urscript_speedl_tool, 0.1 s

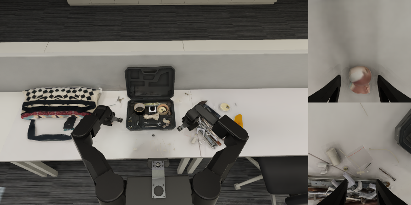R 240 1183 574, -1 100 2, -58 -2 82, 40. L -325 1293 669, -2 99 11, -20 11 -97, 51. Camera 1306, 0 84 55, 100 -1 0

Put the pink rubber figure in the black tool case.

speedl(in_tool([-0.031, -0.142, 0.101, 0.06, -0.01, -0.56]), a=5) # right
rq_move(150) # right
speedl(in_tool([0.000, 0.000, 0.000, 0.02, -0.01, -0.05]), a=5) # left
rq_move(225) # left
